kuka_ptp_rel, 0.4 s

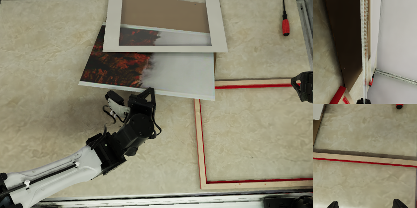R joints 4 77 70 -54 -2 -1, 331 -371 202, 48 6 -87, 10 -99 -2, 60. L joints -58 112 59 25 -34 -111, 343 21 110, 86 -33 -39, 39 -7 92, 1. Camera 141 9 758, 25 -1 -97, -4 -100 0

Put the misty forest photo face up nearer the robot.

R: PTP_REL {A1 0.26, A2 -0.31, A3 -0.26, A4 0.15, A5 0.24, A6 0.44}
R: GRIP(60.4)
L: PTP_REL {A1 0.03, A2 -0.05, A3 -0.10, A4 0.06, A5 0.02, A6 0.02}
L: GRIP(0.0)
